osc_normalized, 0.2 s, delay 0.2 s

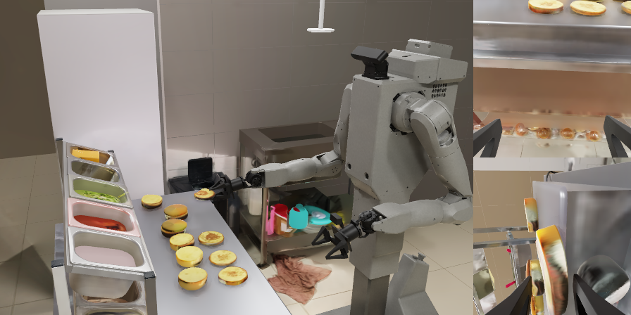R 648 -379 12, 98 -5 -20, -19 2 -98, 36. L 451 245 17, 93 -1 -35, 0 -100 2, 89. Base. Camera 1272 1471 895, -35 -87 -34, -93 37 0

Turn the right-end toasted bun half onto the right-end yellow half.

[0.006, 0.009, 0.007, 0.003, 0.013, 0.006, 0.71, 0.000, 0.000, 0.000, 0.000, 0.000, 0.000, -0.99, 0.000, 0.000, 0.000]
